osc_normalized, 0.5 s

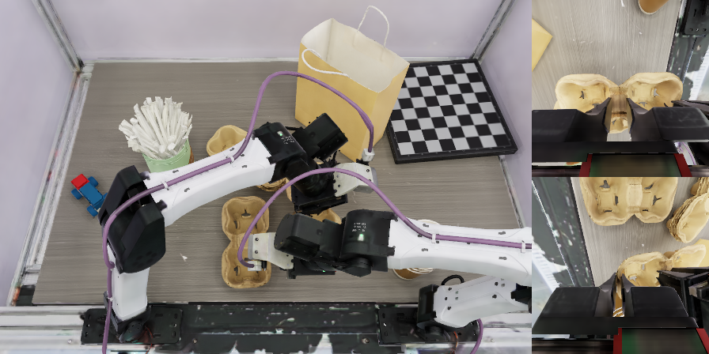R 107 -58 143, 29 33 -90, 95 0 31, 8. L 208 -74 149, 0 -48 -88, -100 -2 1, 26. Camera -176 23 951, 49 0 -87, 0 -100 -1

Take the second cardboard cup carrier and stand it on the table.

[0.003, 0.003, 0.008, 0.002, 0.003, -0.009, 1.00, 0.000, 0.002, -0.002, 0.000, -0.001, -0.002, 0.69]
